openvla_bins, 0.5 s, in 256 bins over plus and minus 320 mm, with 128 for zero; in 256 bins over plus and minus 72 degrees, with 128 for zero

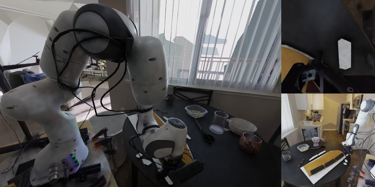R 138 427 569, 0 92 39, -91 16 -38, 76. Camera 627, 0 -92 -39

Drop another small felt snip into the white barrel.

128 128 128 128 128 128 222
